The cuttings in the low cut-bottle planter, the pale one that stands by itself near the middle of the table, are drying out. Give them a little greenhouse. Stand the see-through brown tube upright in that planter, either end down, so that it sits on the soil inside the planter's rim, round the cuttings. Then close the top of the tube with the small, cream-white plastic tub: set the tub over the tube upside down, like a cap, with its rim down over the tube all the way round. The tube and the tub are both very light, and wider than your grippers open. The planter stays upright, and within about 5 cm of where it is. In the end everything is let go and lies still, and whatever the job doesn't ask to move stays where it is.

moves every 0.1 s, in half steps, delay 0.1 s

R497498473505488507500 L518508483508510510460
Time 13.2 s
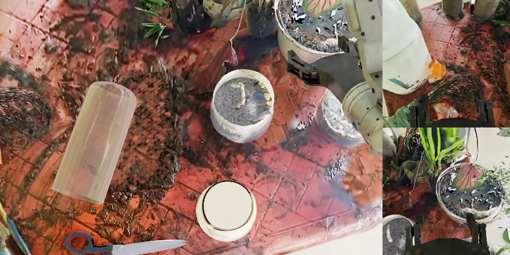C572 R541673339477559577596500528072e585662217 L405678319511561579599501485072e415661193

R495498446510476512500 L535516466514518521460
R503508427508474510500 L540526455514520523471
R501514423506474511500 L539522459516522522490
R503514447503484507500 L524518470510514512500
R507516446501486506500 L522516474508512512500
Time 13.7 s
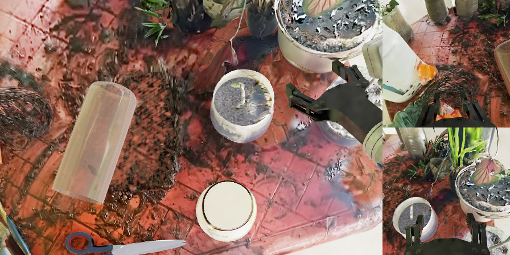C572 R539672326456549575588508547072e598652202 L412681312514552584594520472032e417658179

R499510434504478511500 L524510474513514517500
R504516442503482507500 L522514474509512514500
R508524442499484506500 L523514476509512514500
R507526434500482508500 L523512476513514517500
R510528439498484508500 L524514474512514513500
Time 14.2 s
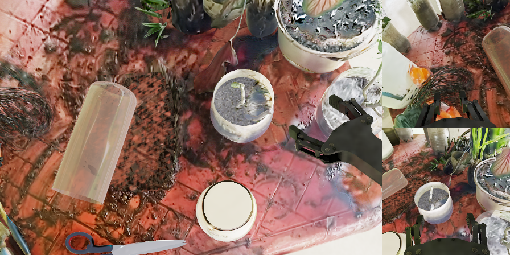C572 R538674311439541568577513562072e604642191 L417683307517545588586537465032e419654169

R517538446497484505500e521460478 L524516470513516515500
R524542452499484504500e521466488 L527518469516520520500
R520532471498492502500 L532520466518522522500
R510514492 L530520465518520522500
L530520465518520520500
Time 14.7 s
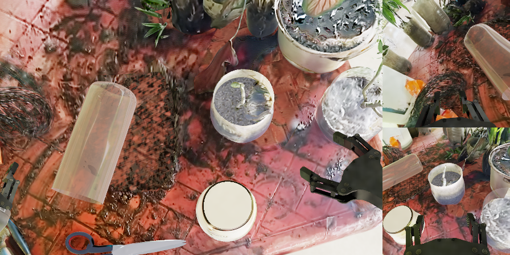C572 R541681301430539560569517571072e607635186 L424685300525534591570558459032e420648161

L529518467518522520500
L527518469518522520500
L524516470521522519500
L524516470521522519500
L524516472519522518500
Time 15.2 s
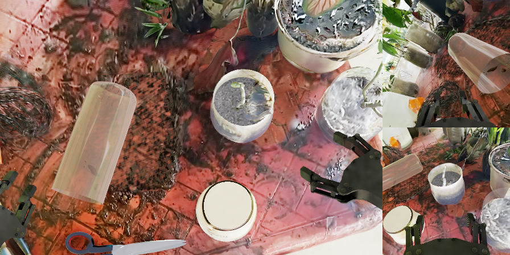C572 R541681301430539560569517571072e607634186 L431688292538522590549578461032e419645158

L524514472519522518500
L521512476521522519500
L521510478521522519500
L520508480521522519500
L520508482521522517500
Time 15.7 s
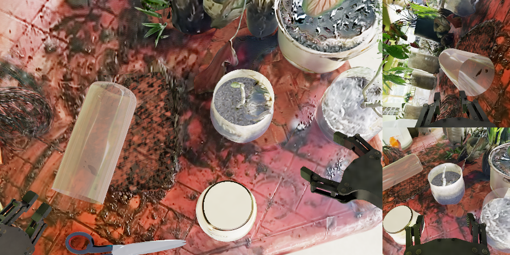C572 R541681301430539560569517571072e607634186 L437691286552514584527591468032e419646159

L518508483521522517500
L516506483519524518500e457494522
L517506485519524518500e442484525
L512506490510516510500
L512506492509514508500
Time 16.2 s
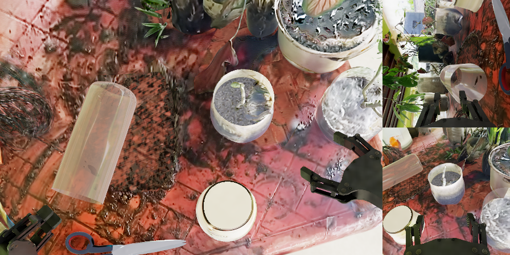C572 R541681301430539560569517571072e607634186 L443692281568509573505598483032e412646164

L512504490514518513500
L509502494512516513500e459484522
L509502496512516513500e454482525
L514506491513522515500
L509506494510516512500
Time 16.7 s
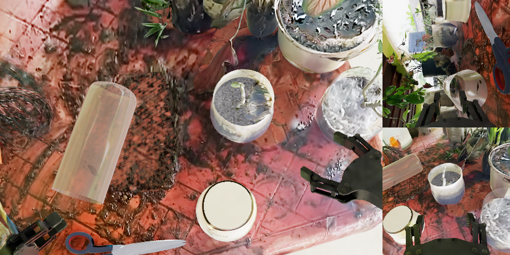C572 R541681301430539560569517571072e607634186 L446693278577510563492599494032e404644170

L506502501512518513500
L508502502517524518500
L501500506512514513500
L499498504
hold
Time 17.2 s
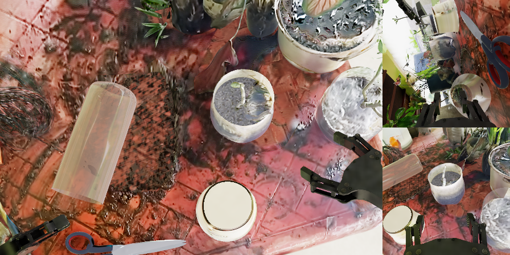C572 R541681301430539560569517571072e607634186 L447694278584513552481598506032e399644176

hold
L516504520
L530506535
L533502537501502496500
L521500525
L512500521
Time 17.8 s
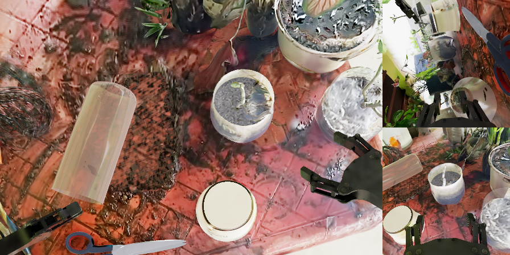C572 R541681301430539560569517571072e607634186 L451695283584513552481598506032e400647179

L510500522
L510500522
L509500518
L504500509
L502500509
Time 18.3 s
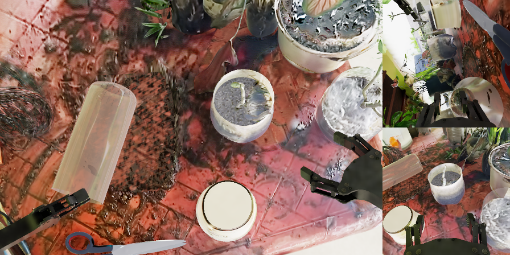C572 R541681301430539560569517571072e607634186 L454695289585513552481598506032e402650183

L504500511
L505500513
L505500513e493500513
L504500509e492496509
L501500504
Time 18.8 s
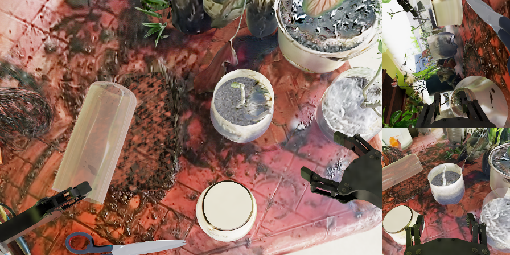C572 R541681301430539560569517571072e607634186 L455695291585512552482598506032e402651185

hold
hold
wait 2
L500502500500500500495
L500502500500500500495
L500500500500500500490
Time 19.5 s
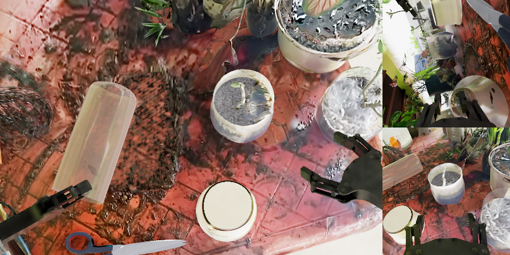C572 R541681301430539560569517571072e607634186 L455695292585512552482598506030e401651186

L500498500500500500490
L500500500500500500490
L500500500500500500490
L500500500500500500491
L500500500500500500493
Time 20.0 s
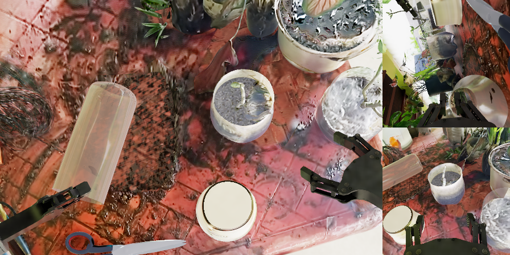C572 R541681301430539560569517571072e607634186 L455695292585513552482598506012e401651186

L500500500500500500495
L500500500500500500495
L500500500500500500495
L500502498500500502495
L500504498500500502495
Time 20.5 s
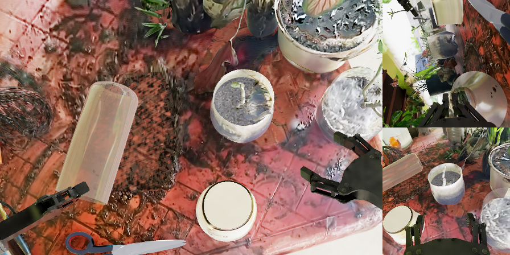C572 R541681301430539560569517571072e607634186 L455695292585512552482598507006e401651186

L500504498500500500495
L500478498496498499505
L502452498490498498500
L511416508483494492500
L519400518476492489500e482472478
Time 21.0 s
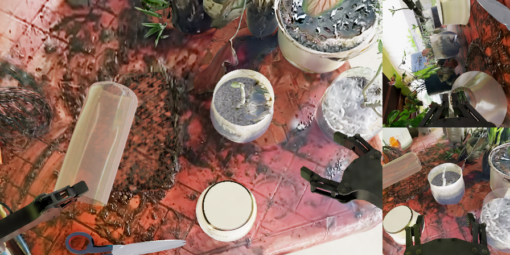C572 R541681301430539560569517571072e607634186 L455689292584515552483599499006e401649183

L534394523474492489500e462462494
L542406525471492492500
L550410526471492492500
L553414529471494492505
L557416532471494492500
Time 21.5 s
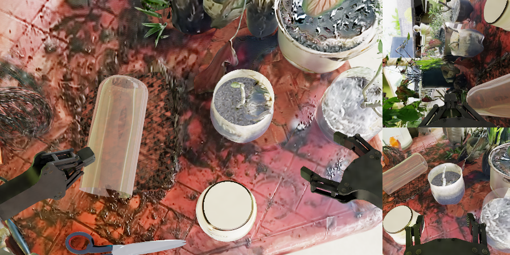C572 R541681301430539560569517571072e607634186 L464666299580522556495595469001e394642183

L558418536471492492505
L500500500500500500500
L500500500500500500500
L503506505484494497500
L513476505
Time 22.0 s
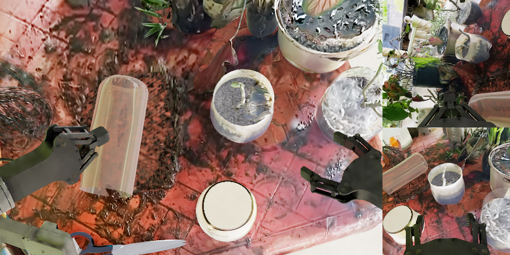C572 R541681301430539560569517571072e607634186 L469659304578528556500589454000e390640189

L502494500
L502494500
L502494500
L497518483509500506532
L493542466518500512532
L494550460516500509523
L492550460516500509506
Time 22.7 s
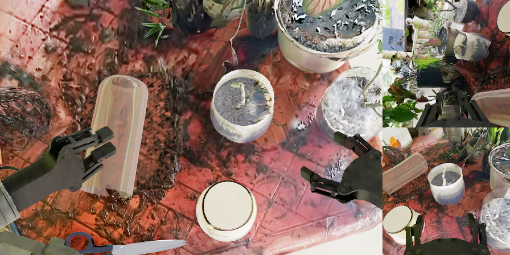C572 R541681301430539560569517571072e607634186 L469663300577527558495593463028e391640185

L488554459520500512500
L489548465516498509500
L487548465515498507500
L483552462518500510500
L485550464514498511500
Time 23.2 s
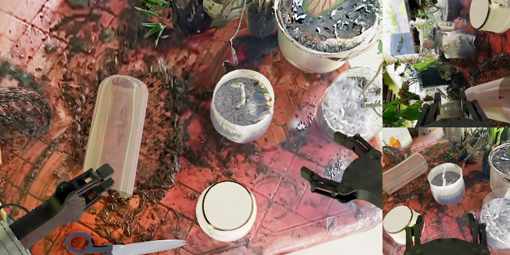C572 R541681301430539560569517571072e607634186 L467675291574524562484597481031e397640174

L486548469514498509500
L486544471516498509500
L487544473513498509500
L490536478509498506500
L494522489
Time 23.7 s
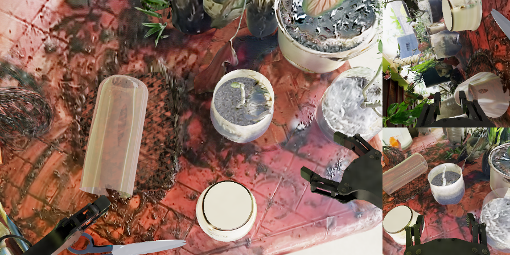C572 R541681301430539560569517571072e607634186 L463686283572522566475597495031e401639167

L498518491504500503500
L497518493507500504500
L497520493507498504500
L499514496505498503500
L499512496506500501500
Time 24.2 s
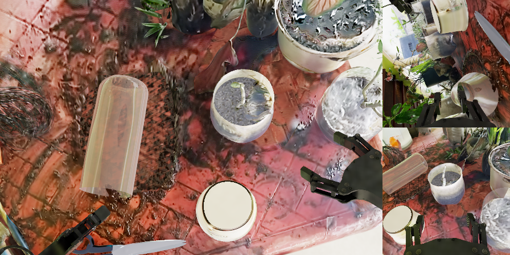C572 R541681301430539560569517571072e607634186 L463690281571520568472596500031e402639166

L497514495505500503500
L496514497
L499510496504500501500
L500506498
hold
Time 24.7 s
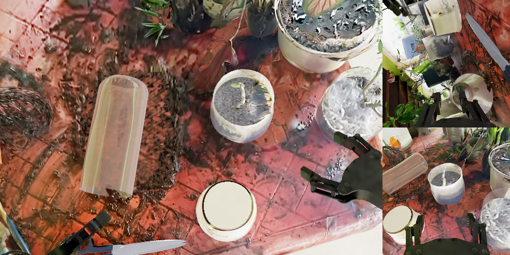C572 R541681301430539560569517571072e607634186 L462694280571519568470595504031e403640167

hold
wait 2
L508504522
L516506540502500502500
L518504542
L512502529
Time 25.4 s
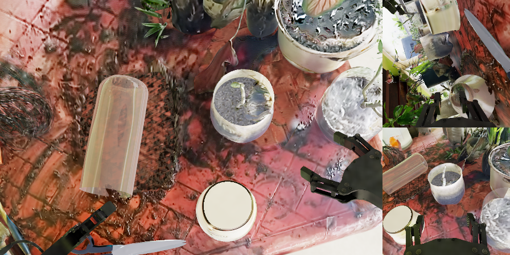C572 R541681301430539560569517571072e607634186 L464695285570519569469595505031e404644169

L507502524
L504500521
L504500521
L503500517
L503500515
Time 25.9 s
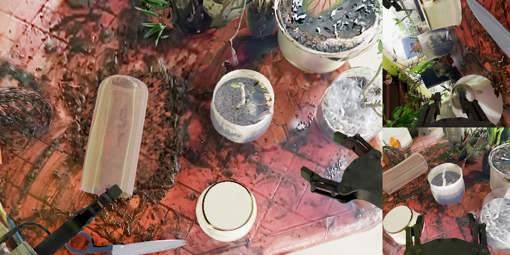C572 R541681301430539560569517571072e607634186 L466695291570519568469595505031e405648173

L503500515
L503500515
L502500513
L500500508
hold
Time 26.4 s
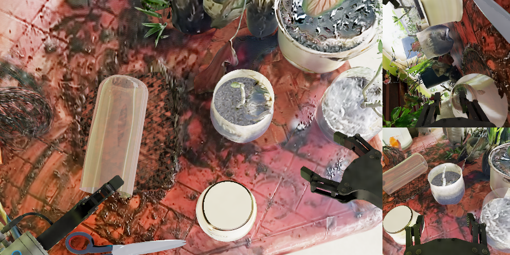C572 R541681301430539560569517571072e607634186 L466695294570519569469595506031e406650176

hold
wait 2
L500500500500500500491
L500500500500500500491
L500500500500500500482
L500500500500500500484
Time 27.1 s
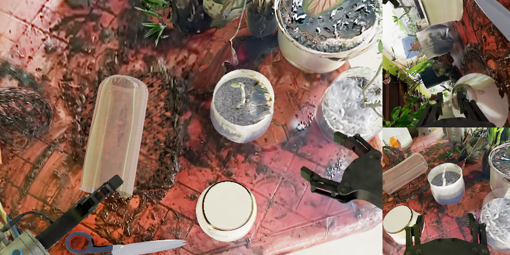C572 R541681301430539560569517571072e607634186 L466695294570519568469595505021e406650176

L500500500500500500487
L500500500500500500491
L500500500500500500494
L500500500500500500495
L500500500500500500495
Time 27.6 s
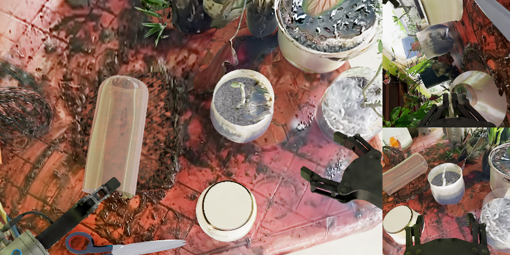C572 R541681301430539560569517571072e607634186 L466695294570519568469595505005e405650176

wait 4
L498474502496500497495
L493446503491502496495
L490418508481506492495
L493404515474510489495
L503400523472508486495
L510402529472506486495
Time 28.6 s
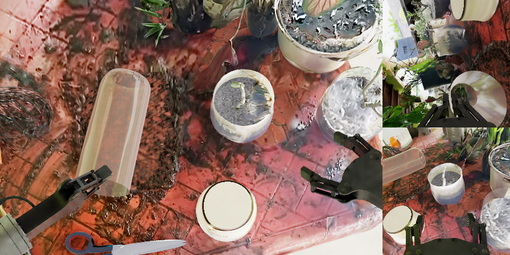C572 R541681301430539560569517571072e607634186 L465682295574524562477597490005e401647177

L521406529472506486495e453480558
L524410533472504488495e453478568
L534418532470502488495
L538420534470500488495
L542424535470498488495
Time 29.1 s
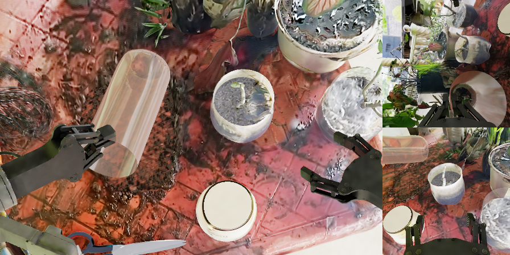C572 R541681301430539560569517571072e607634186 L472657304580530551493590458005e392644193

L541424537470496488495
L548426536470494488495
L550430537469492490495
L552436535469492490495
L552438537469492492495
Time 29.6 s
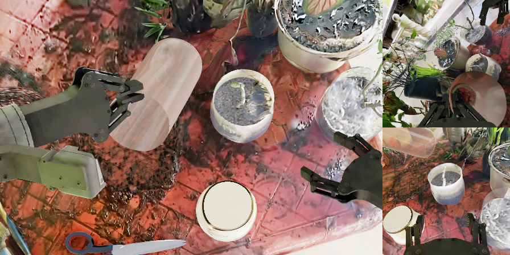C572 R541681301430539560569517571072e607634186 L483641313581537546505573431005e395646216

L552446535469490494495
L554450536468490496495
L555462532466490497495
L553468531468490498495e530458594
L533480519482496498495e509462555
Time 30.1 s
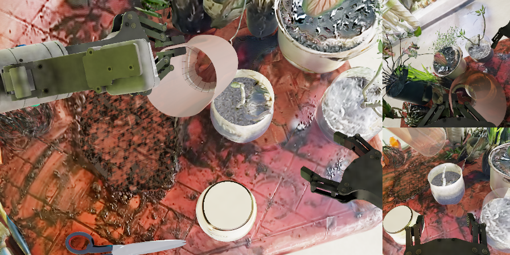C572 R541681301430539560569517571072e607634186 L496631321579547540516546413005e404644241

L525492517483496503495
L529500518477494503495
L534494515479496502495
L518496510487496502495
L513502507492498500495e499478516
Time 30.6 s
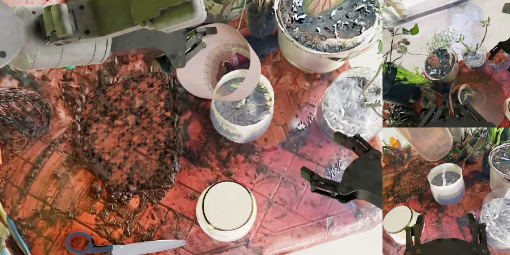C572 R541681301430539560569517571072e607634186 L504629325577555534520530407005e409637254

L513510507489498502495e497478516
L508514510489496504495
L511508506492498500495
L511506504492498500495
L511508504491498502495e502484513
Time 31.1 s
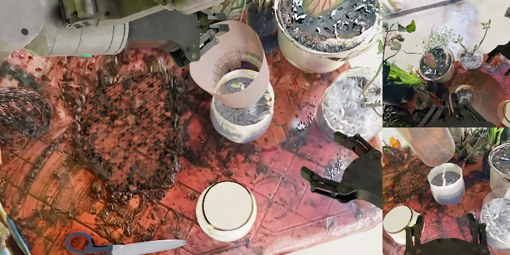C572 R541681301430539560569517571072e607634186 L507631326576558530521522405005e411634257

L512506502493498503495e500482512
L505506507495498503495
L501504504
hold
hold
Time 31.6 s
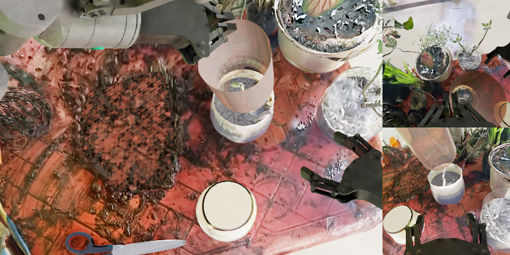C572 R541681301430539560569517571072e607634186 L509632327575560528521518404005e412631260

hold
L498506498500500498495
L496510497501500496495
L494510499
L494510501501500496495
L496510501
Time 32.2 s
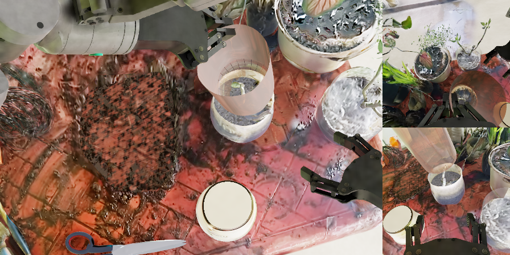C572 R541681301430539560569517571072e607634186 L509634326576559528521518404005e411633258

L496512501
L498510502
L498512502
L498512502
L495510497e486498491
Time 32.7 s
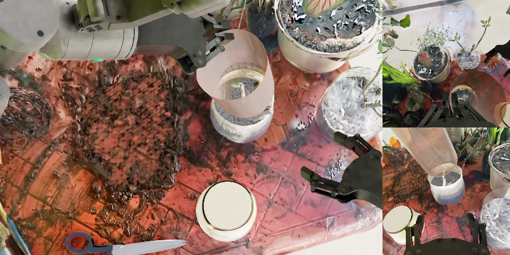C572 R541681301430539560569517571072e607634186 L509637326577558528521518404005e411635256

L491508492e484498489
L491506496
L495504497
L495504497500498502495
L498504502497498504495
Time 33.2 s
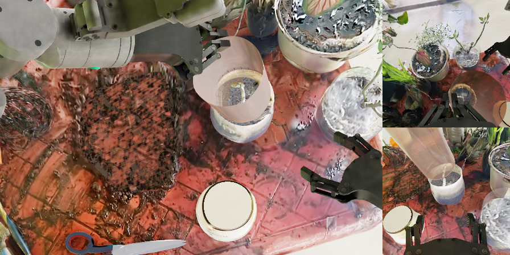C572 R541681301430539560569517571072e607634186 L507639325576558528521518404005e409635255

L503504507495500503495
L505504507495500503495
L505504507495500505495
L506504509495500505495
L506504509495500505495
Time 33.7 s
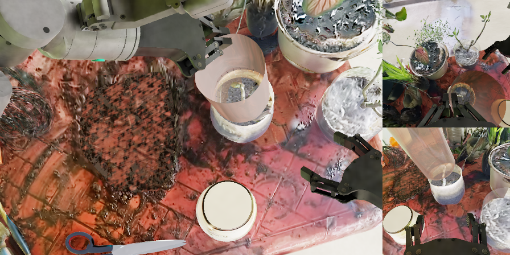C572 R541681301430539560569517571072e607634186 L508640326575562526521515403005e410633258

L506504509495500503495
L506504509495498503495
L506504509495498505495e503476515
L506502509495500505495e503472517
L504504511495500505495
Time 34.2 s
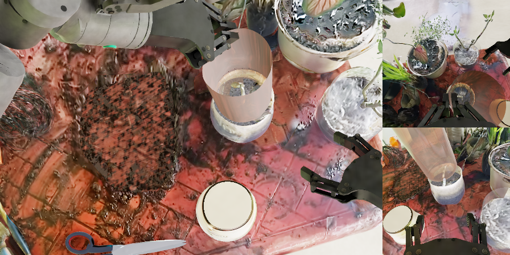C572 R541681301430539560569517571072e607634186 L510641328572565523521511403005e412629261

L506504509495500503495
L506504509495500505495
L506504509495500505495
L506502509495500503495
L506504511495498503495
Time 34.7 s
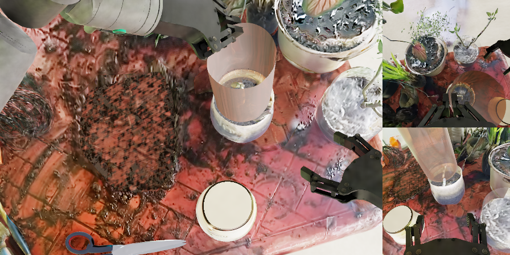C572 R541681301430539560569517571072e607634186 L512642331570569519520507402005e415625265

L508504512495498505495e507472516
L508504512495500505495e507470516
L502502509
L505504507498500502495
L506506509497500504495
